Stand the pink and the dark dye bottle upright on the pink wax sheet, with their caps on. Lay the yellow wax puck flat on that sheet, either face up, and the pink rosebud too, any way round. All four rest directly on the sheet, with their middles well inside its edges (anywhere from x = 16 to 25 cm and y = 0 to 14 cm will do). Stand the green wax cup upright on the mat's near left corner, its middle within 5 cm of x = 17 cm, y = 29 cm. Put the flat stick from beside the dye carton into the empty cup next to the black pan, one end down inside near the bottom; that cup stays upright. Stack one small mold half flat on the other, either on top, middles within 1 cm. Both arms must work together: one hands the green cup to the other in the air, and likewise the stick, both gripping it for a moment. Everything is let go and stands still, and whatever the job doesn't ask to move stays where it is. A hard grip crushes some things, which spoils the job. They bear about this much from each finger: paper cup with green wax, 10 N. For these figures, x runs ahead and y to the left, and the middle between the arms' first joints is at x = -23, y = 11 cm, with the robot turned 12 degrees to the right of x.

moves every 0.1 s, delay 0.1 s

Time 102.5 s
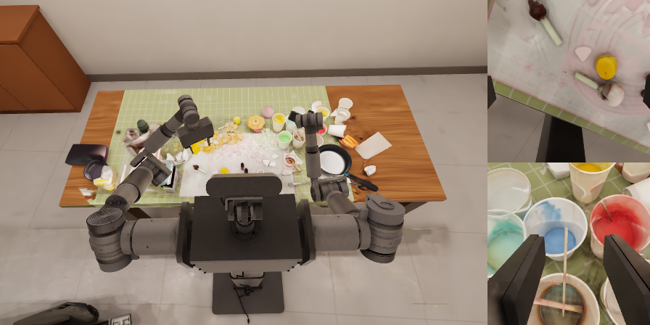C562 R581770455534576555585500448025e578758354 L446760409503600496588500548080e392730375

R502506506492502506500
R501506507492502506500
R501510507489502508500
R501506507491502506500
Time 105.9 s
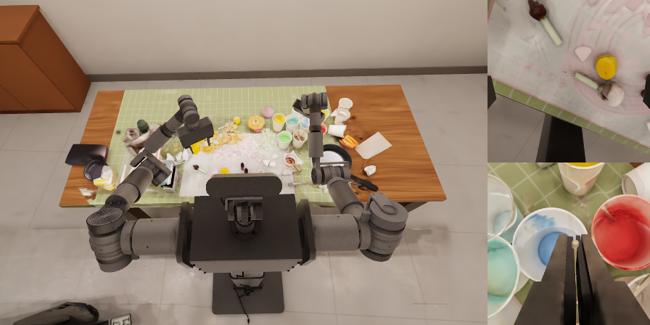C562 R586773463535584541577499436001e577747365 L446760409503600496588500548080e392730375

R497500495504502496500
R497500495503502497500
R498498495505503496500
R497498495505503496500
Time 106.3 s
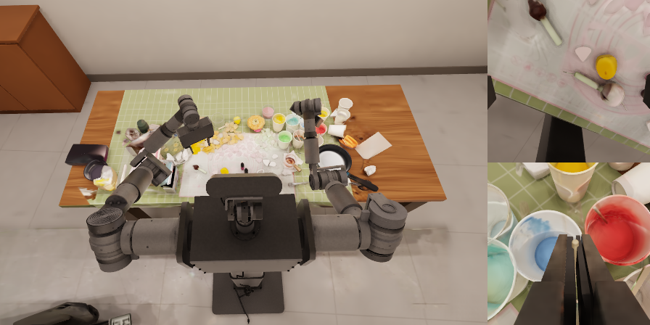C562 R585772461542579546574500433001e575751361 L446760409503600496588500548080e392730375

R497499495505502496500
R497499496504502497500
R497502496502501497500
R497503498502501498500e506504498
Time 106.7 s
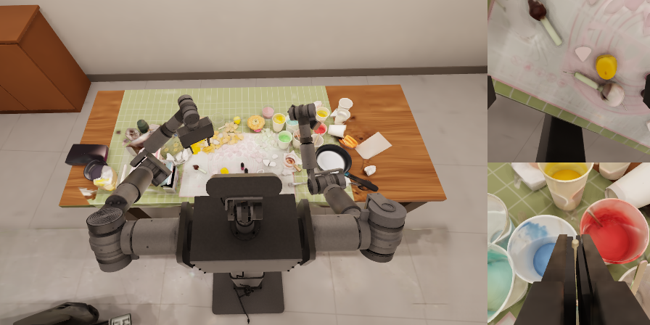C562 R585772459547574548572500430001e574754358 L446760409503600496588500548080e392730375

R498503498502501498500e507504499
R501502498502501497500
R499502498
R498503498501501498500
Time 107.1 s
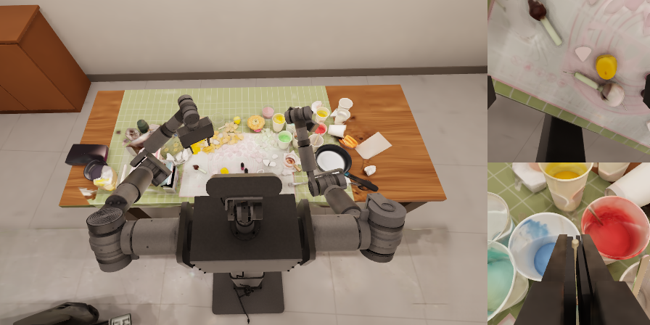C562 R583773458549571550571500429001e575755357 L446760409503600496588500548080e392730375

R498502499
R498502499502500498500
R498502498e506503499
R498504497501501498500e507503500
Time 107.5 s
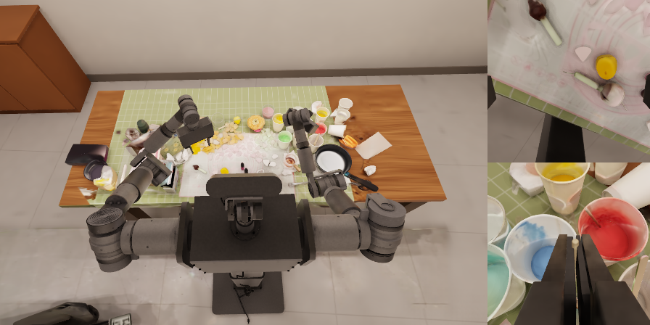C562 R582774458552569551570500429001e576756356 L446760409503600496588500548080e392730375

hold
R500501500
R500502500
R500503501
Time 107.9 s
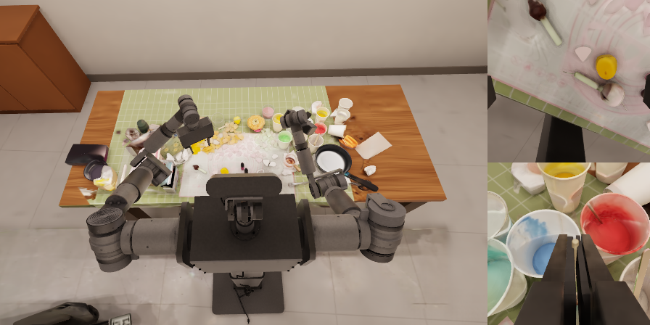C562 R582774458553568552570500428001e576757355 L446760409503600496588500548080e392730375

R500502501
hold
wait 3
R502503499
R504507498501500500500
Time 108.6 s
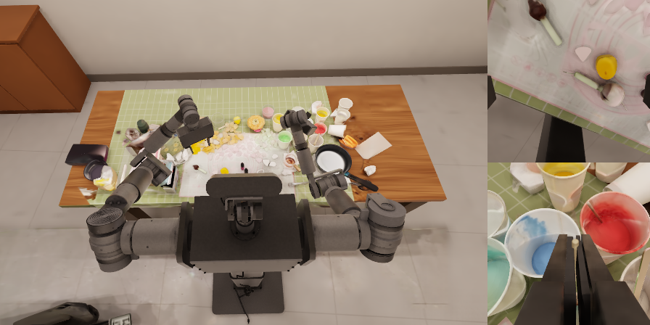C562 R583775458553568551570500428001e577757355 L446760409503600496588500548080e392730375

R504507499
R502506499
R500503500
hold
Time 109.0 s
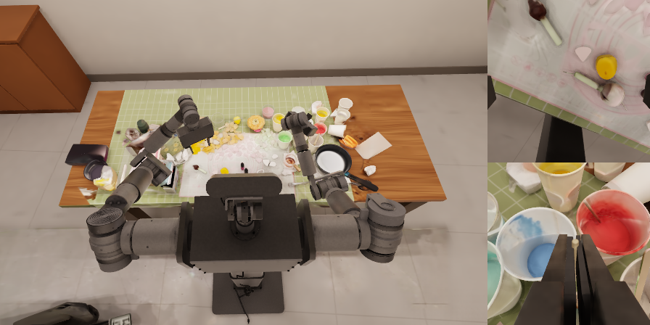C562 R584777458553567552570501428001e578758354 L446760409503600496588500548080e392730375

R500500500500500500514
R500500500500500500514
R500500500500500500506
hold
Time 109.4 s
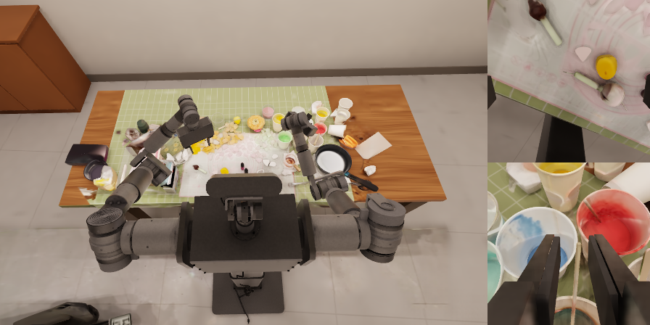C562 R584777458553567552570501428014e578758354 L446760409503600496588500548080e392730375

hold
hold
R498495498500500500506
R496490496500500500506
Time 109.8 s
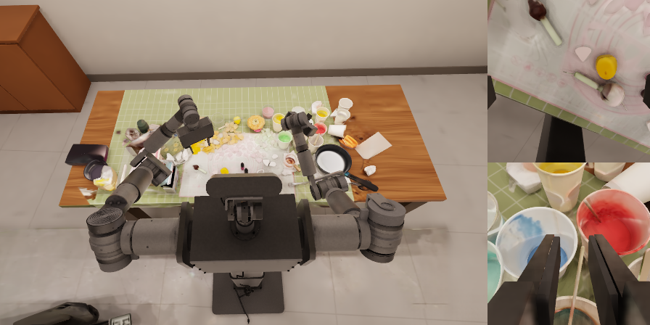C562 R584777457553567552569501428017e577758354 L446760409503600496588500548080e392730375

R494488495
R495490497e504498504
R495490497500500500510e504497505
R496487497500500499510
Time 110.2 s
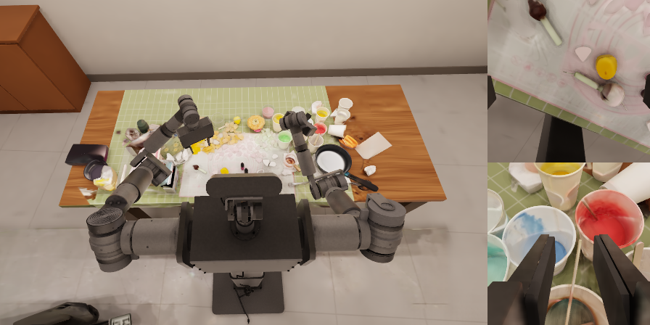C562 R581773455553568551570500428026e577757355 L446760409503600496588500548080e392730375

R495487496
R495489496
R497494498
R499498500
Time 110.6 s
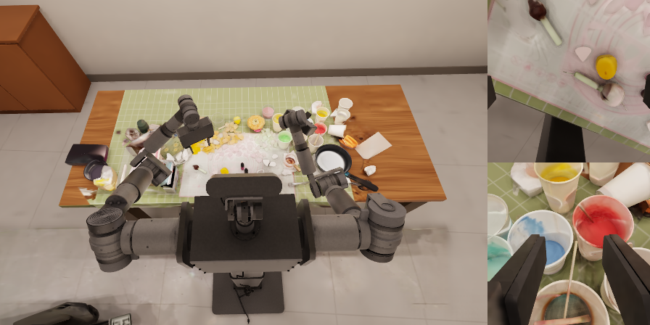C562 R581769454554567551569500428029e577756356 L446760409503600496588500548080e392730375

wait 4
Re501501499
R500502500498498500500e501500500
R501504501495495500500e501499501
R502506501492494500500e501498503
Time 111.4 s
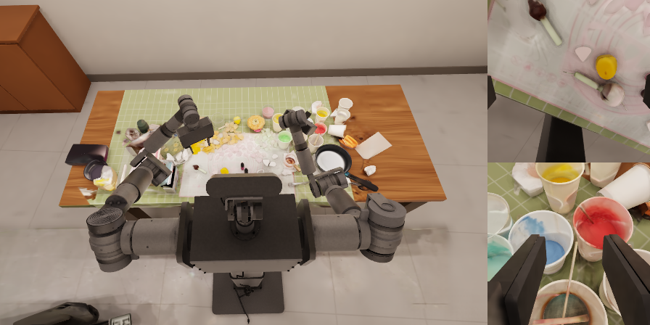C562 R580769454552568551572497431029e577756357 L446760409503600496588500548080e392730375

R502508501490493499500e501496504
R501509502489491499500e502495505
R501510502488489500500e502495505
R501510502487487501500e503494506
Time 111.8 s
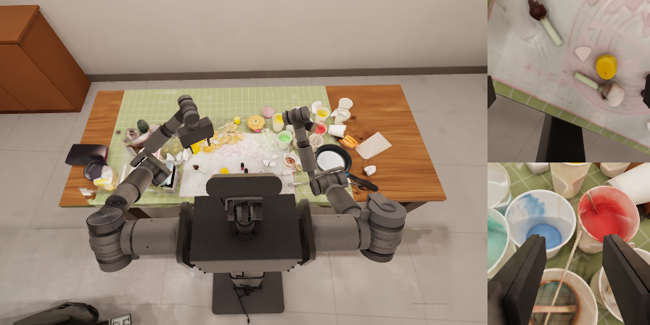C562 R580773455546575547581485444029e577754358 L446760409503600496588500548080e392730375

R500511502486485501500e503493507
R499510502486484501500e503492508
R497509502486482502500e503492508
R496508502486480503500e503491508
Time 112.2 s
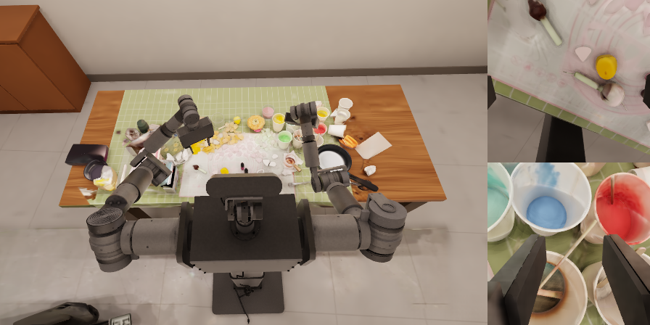C562 R579778455534585539593476471029e578752361 L446760409503600496588500548080e392730375

R495507502487480504500e503491508
R493506502489479504500e503491508
R491504502490478505500e504492507
R491503501491477506500e504491507
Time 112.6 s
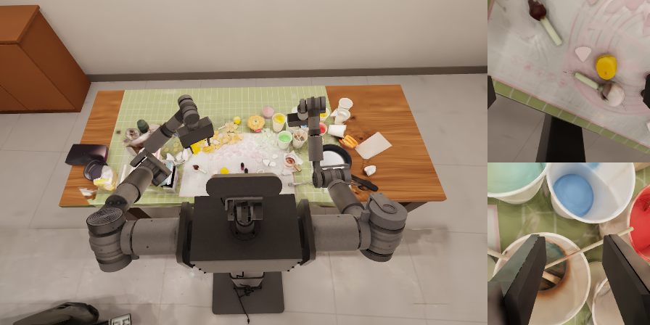C562 R575781455517593532597479508029e579748364 L446760409503600496588500548080e392730375

R490501502493477506500e504492507
R489499502495478506500e504492507
R489497502496479506500e503492507
R489496502497480507500e503492506
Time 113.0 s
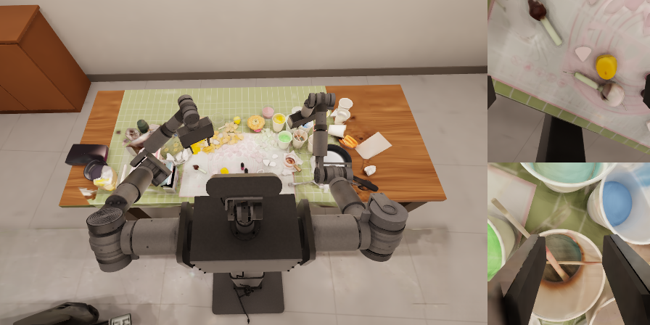C562 R570781456499597526590489543029e581745367 L446760409503600496588500548080e392730375

R489495502498481507500e503492506
R491495501499483506500e503494505
R491494501500485505500e503495504
R492494502501488505500e503496503
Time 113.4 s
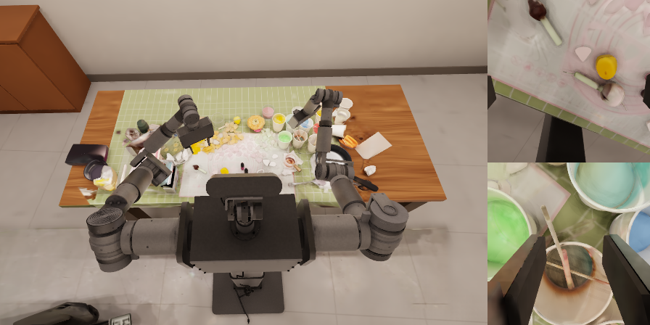C562 R565779456484596522575498566029e582742369 L446760409503600496588500548080e392730375

R494495502501490504500e502497502
R497496501501493503500e501497502
R498498500501496502500e501499501
Re501500500
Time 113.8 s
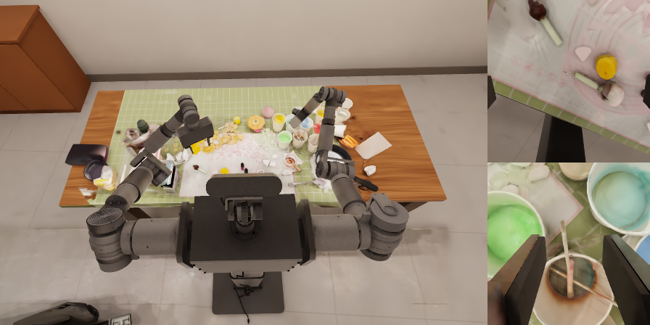C562 R563777457477595521568500574029e582741370 L446760409503600496588500548080e392730375

hold
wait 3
R498505500499499500492
R497511500499497500492
R496514500500495500500
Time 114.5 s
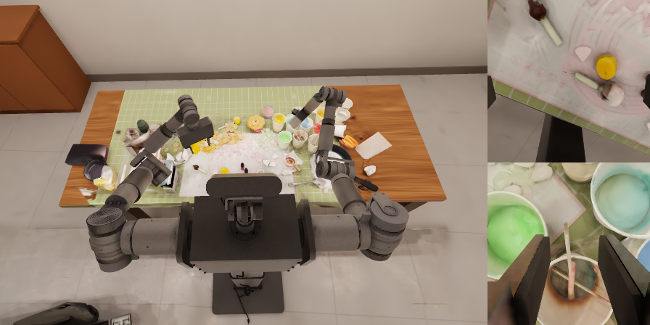C562 R562779457477595520566500575022e582741370 L446760409503600496588500548080e392730375

R496515499500495500500
R497510499
R497509500
R497512502
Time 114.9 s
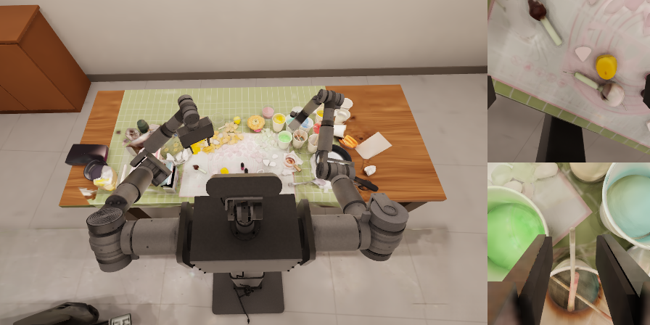C562 R561783457475595519563500578022e583742369 L446760409503600496588500548080e392730375

R497510501
R498507500
R499505501
R499503500500500500478
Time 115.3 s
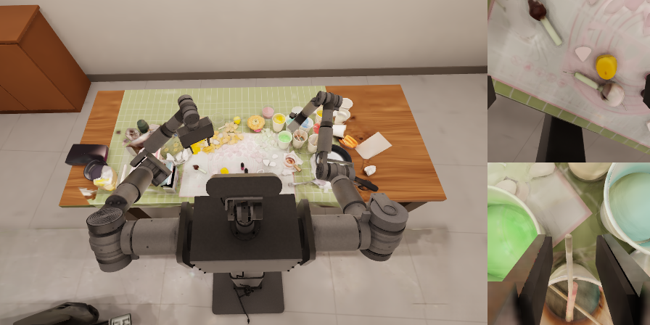C562 R561787457476595519563501578022e583742369 L446760409503600496588500548080e392730375

R499501500500500500478
hold
hold
hold
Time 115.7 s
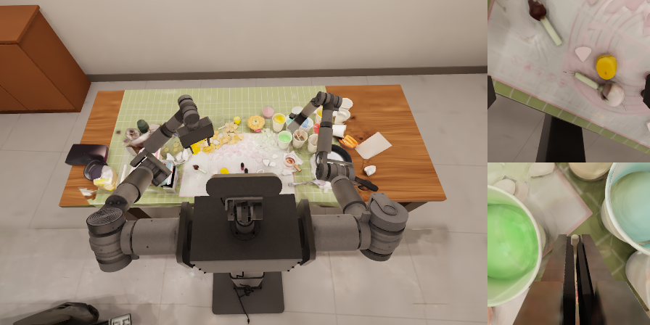C562 R561787457476595519563501578001e583743369 L446760409503600496588500548080e392730375

hold
R499498501
R499496501
R502497504500507500499
R506498506500515500499
R506499506500517500499
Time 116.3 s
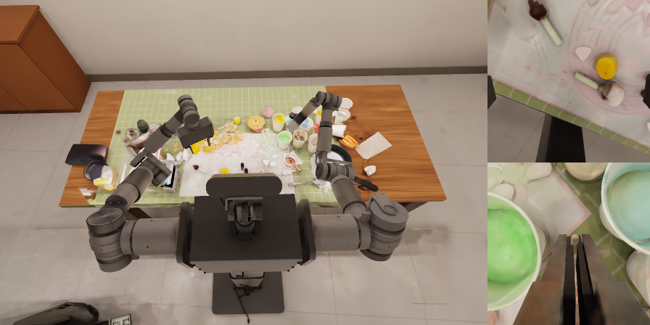C562 R562786459478595521571501570001e582742369 L446760409503600496588500548080e392730375

R506500507500516500499
R506500506500516500499
R507500505500517500499
R507500504500517500499
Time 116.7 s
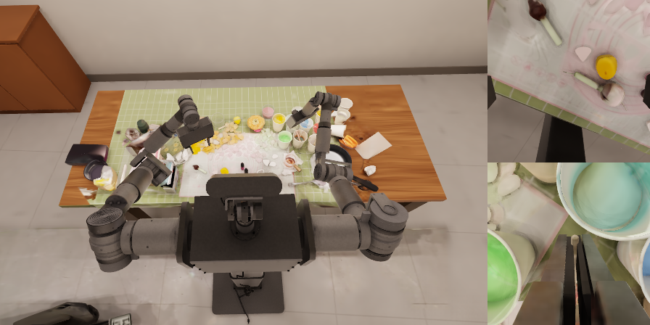C562 R565786462484595526587501550001e580743368 L446760409503600496588500548080e392730375

R507500504500517500499
R507500504500516500499
R507500503500514500499
R507500502500514500499
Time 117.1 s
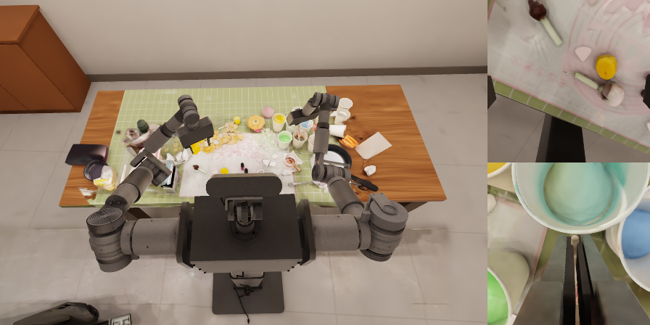C562 R568786463491595529596501527001e578743367 L446760409503600496588500548080e392730375

R507499502500515500499
R505501500500511500499
R503502499500507500499
R502503499500504500499
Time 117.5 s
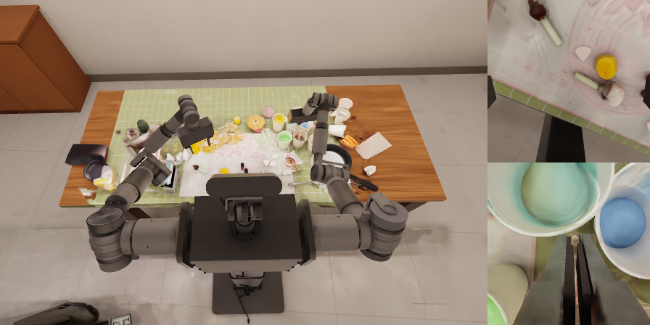C562 R571787464497595530599500510001e577743367 L446760409503600496588500548080e392730375

R500502500
R500501500500500500515
R500500500500500500515
R500500500500500500507
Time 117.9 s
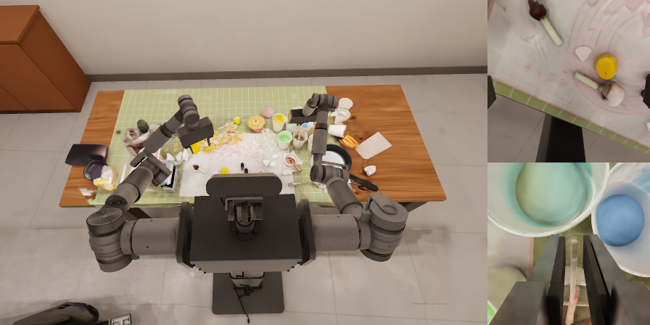C562 R571787464497595530600500509015e577743367 L446760409503600496588500548080e392730375

hold
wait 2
R500494498500500500508
R500488497500500500508
R500486498
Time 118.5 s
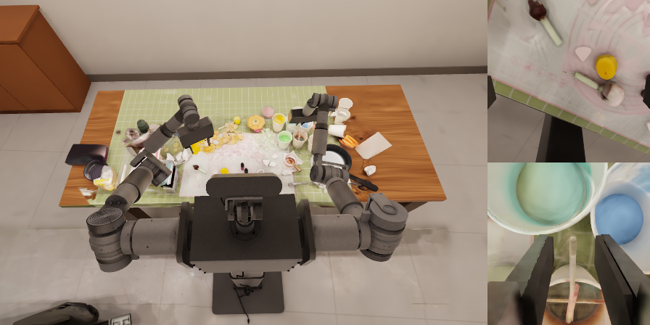C562 R571785463497595530600501509023e577743367 L446760409503600496588500548080e392730375

R500486498
R500485498500500500540e505498503
R500485498500500500540e506498504
R502485499501500499537
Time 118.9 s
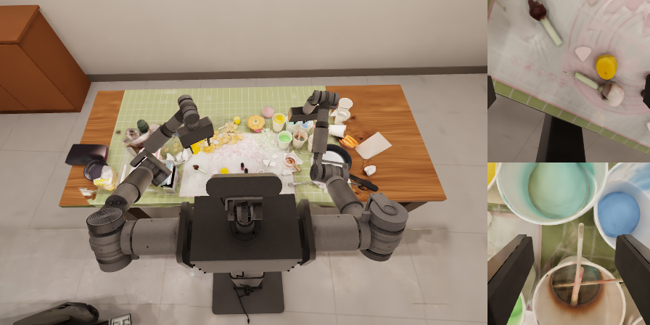C562 R570779462496595529600501510063e577742368 L446760409503600496588500548080e392730375

R501485499501500500517
R500489498500500500505
R500495500
hold
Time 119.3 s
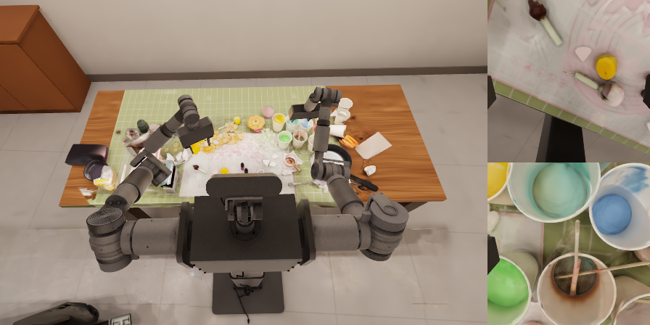C562 R571775461496595530600501509079e577741369 L446760409503600496588500548080e392730375

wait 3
R500501499e500501499
R499502497500502498500e499503498
R498504495500506496500e498506496
R496506493501508494500e496508494
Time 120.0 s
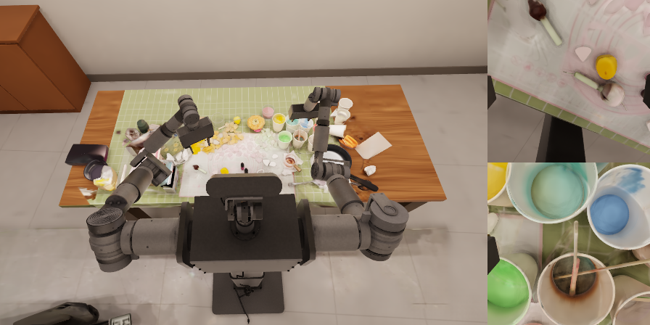C562 R571775461500595530600498505079e577742368 L446760409503600496588500548080e392730375

R495508491502509493500e495511492
R492509488502511492500e495512490
R490509487504513490500e494513489
R488508486506513490500e494514488
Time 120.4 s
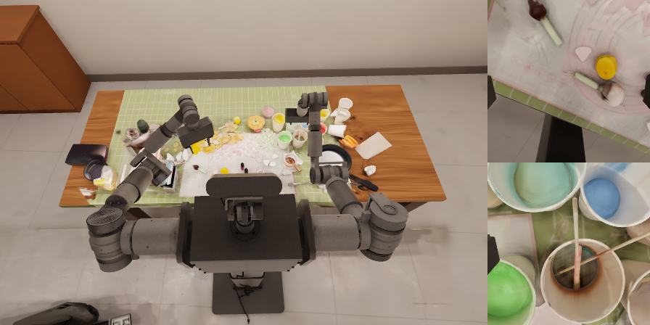C562 R569778456517593533598486486079e575746365 L446760409503600496588500548080e392730375

R485508484508512490500e494516486
R483508483510512490500e495516485
R480507482512512491500e495516485
R478506481513511493500e495515485
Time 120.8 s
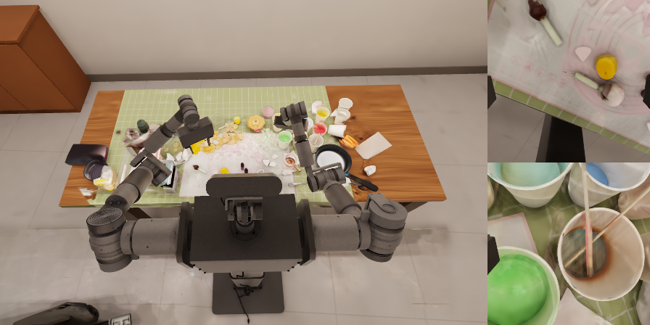C562 R563781450537584540590478463079e573752359 L446760409503600496588500548080e392730375

R475506480514509494500e496515484
R474506479516508495500e496515484
R473505479516506496500e497514485
R473505479515504498500e497512486
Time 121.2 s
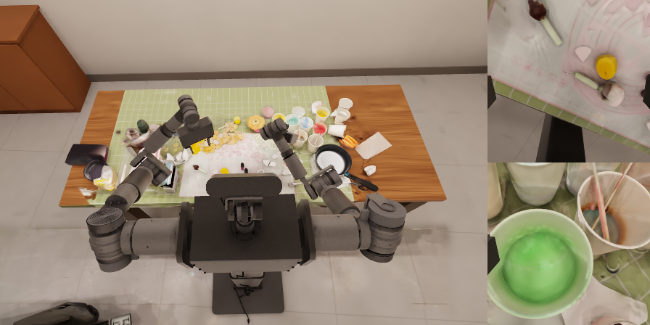C562 R553783441548570552583483446079e572758353 L446760409503600496588500548080e392730375

R474504480515503499500e498511487
R477505480514502500500e498510488
R479504482511501500500e499508490
R483503485509501501500e498506492
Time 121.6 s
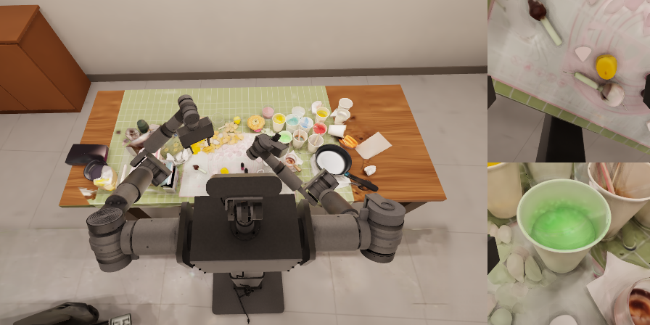C562 R544784433551559563580495440079e572762348 L446760409503600496588500548080e392730375

R487502489507500501500e499504494
R492502493504499500500e500503496
R496501497e500501498
hold
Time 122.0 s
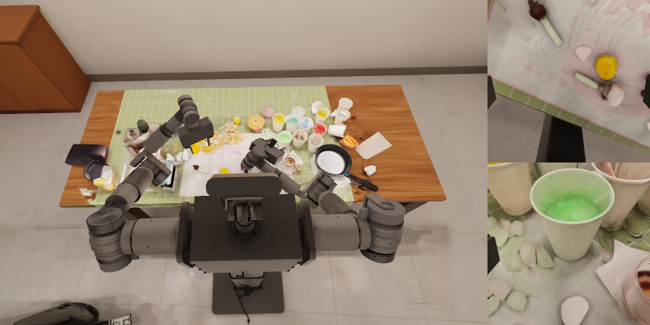C562 R541785430550554567580500440079e571763347 L446760409503600496588500548080e392730375

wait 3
R502502502
R503503504
R504504504
R503503503
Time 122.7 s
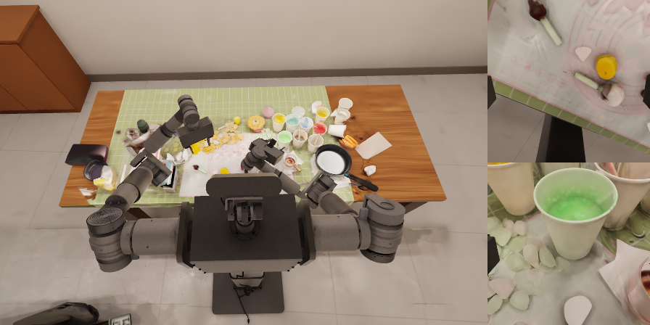C562 R540785431550554568580500440079e572763347 L446760409503600496588500548080e392730375

R503503503
R503503503e505496508
R503502503499501501500e506496508
R504499505
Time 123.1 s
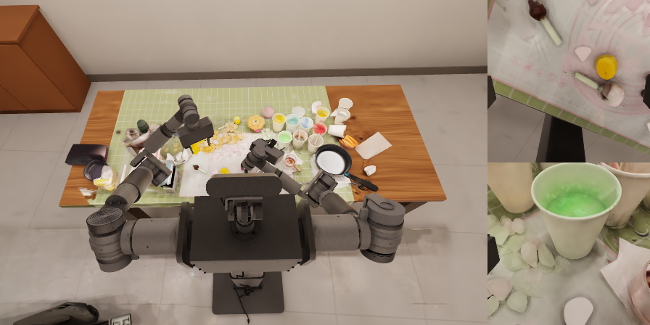C562 R541787432550555567580500440079e573763348 L446760409503600496588500548080e392730375

R503501503
R502502502
R502502502
R502502502
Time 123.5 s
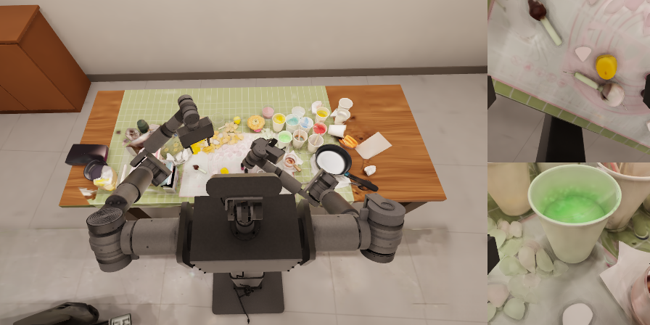C562 R542787433550555567580500440079e574762349 L446760409503600496588500548080e392730375

R502502502e505498506
R503502502e506497506
R503500503
R502501502
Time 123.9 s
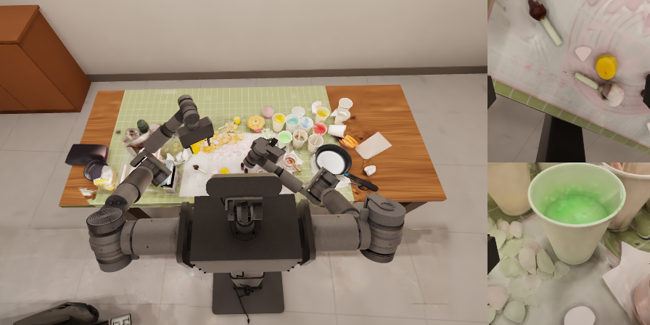C562 R543788434550555567580500440079e575762350 L446760409503600496588500548080e392730375

R502501502
R503502502
R502501502
hold
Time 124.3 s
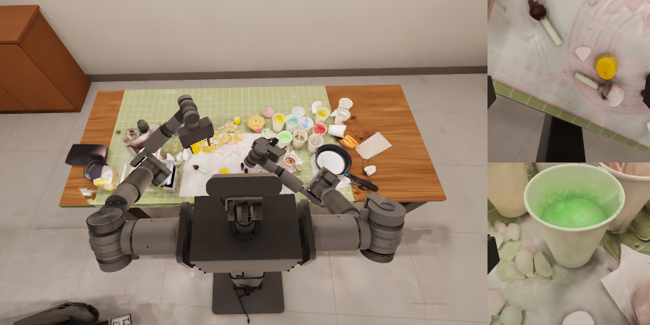C562 R543788435550555567580500440079e575762350 L446760409503600496588500548080e392730375

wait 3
R503503504 L501501499494500497500
R507507508 L502502498488499494500
R506506506 L501501500490498495500
R506505506 L501501499490498494500
